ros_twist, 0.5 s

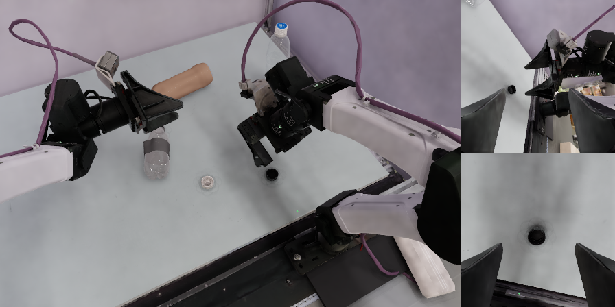R 221 -275 88, 45 14 -88, 25 -97 -3, 86. L 340 -94 200, 11 -99 -2, -48 -7 88, 73. Camera -119 -2 700, 50 -25 -83, -44 -90 0

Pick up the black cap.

right_twist: {linear: {x: 0.003, y: 0.003, z: 0.005}, angular: {x: 0.01, y: -0.01, z: 0.01}}
right_gripper: {position: 0.086}
left_twist: {linear: {x: 0.000, y: 0.000, z: 0.000}, angular: {x: 0.00, y: 0.00, z: 0.00}}
left_gripper: {position: 0.074}
